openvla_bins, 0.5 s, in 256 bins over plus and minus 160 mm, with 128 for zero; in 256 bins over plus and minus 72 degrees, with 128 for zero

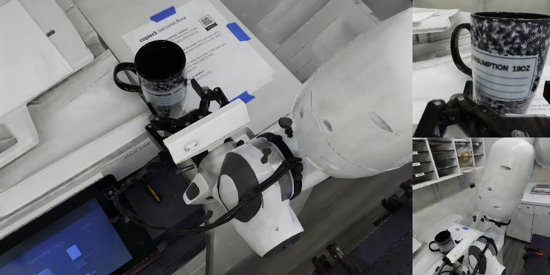R -65 -81 841, -52 -69 51, 85 -48 21, 88. Camera 780, 0 -48 -88

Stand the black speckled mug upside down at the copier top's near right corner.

128 128 128 128 128 128 255
